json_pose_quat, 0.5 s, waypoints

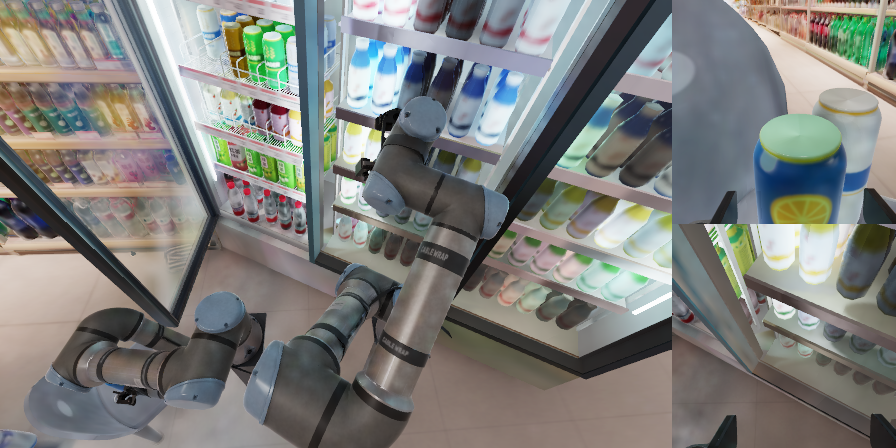R 263 -170 1104, 48 3 -88, 1 -100 -3, 88. L -28 715 405, 23 91 -33, 97 -24 0, 85. Camera -332 0 1666, 62 -6 -78, -5 -100 3
{"right": {"position": [0.263, -0.170, 1.104], "rotation": [0.014, -0.969, 0.001, -0.247], "gripper": 0.088}, "left": {"position": [-0.028, 0.715, 0.405], "rotation": [0.354, -0.642, -0.504, -0.457], "gripper": 0.085}}

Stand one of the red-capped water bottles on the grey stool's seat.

{"left": {"position": [0.016, 0.684, 0.590], "rotation": [0.178, -0.821, -0.398, -0.368]}}
